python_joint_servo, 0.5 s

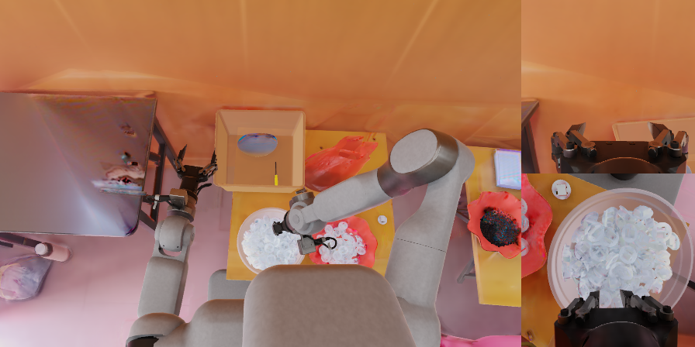R joints 42 73 -119 115 -25 -4 -25, 314 -40 122, 8 21 -97, -28 94 18, 29. L joints 76 -73 -27 -116 -17 23 -2, 539 207 279, 96 -15 -26, -15 -99 1, 88. Camera 80 26 1328, 34 0 -94, -1 -100 0
right.servo_j([0.740, 1.278, -2.079, 2.010, -0.437, -0.062, -0.430])
right.gripper.move(0.029)
left.servo_j([1.328, -1.276, -0.469, -2.022, -0.299, 0.398, -0.031])
left.gripper.move(0.088)

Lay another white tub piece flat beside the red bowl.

right.servo_j([0.668, 1.276, -2.019, 1.979, -0.464, -0.063, -0.488])
right.gripper.move(0.030)
